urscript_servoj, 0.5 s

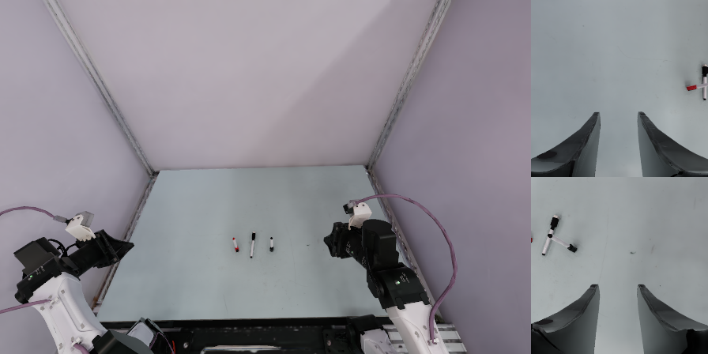R joints 8 41 47 -37 -11 6, 236 -241 232, 82 29 -49, 22 -95 -20, 36. L joints 52 59 56 -52 52 23, 229 398 231, 86 -20 -48, -1 -93 37, 33. Camera -86 -54 864, 68 2 -74, -1 -100 -3
servoj([0.1418, 0.7174, 0.8267, -0.6397, -0.1836, 0.1125]) # right
rq_move(153) # right
servoj([0.9024, 1.0223, 0.9743, -0.8996, 0.9080, 0.3938]) # left
rq_move(162) # left

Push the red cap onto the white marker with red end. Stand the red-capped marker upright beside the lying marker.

servoj([0.0453, 0.5828, 0.6898, -0.5006, -0.2768, 0.2951]) # right
rq_move(161) # left
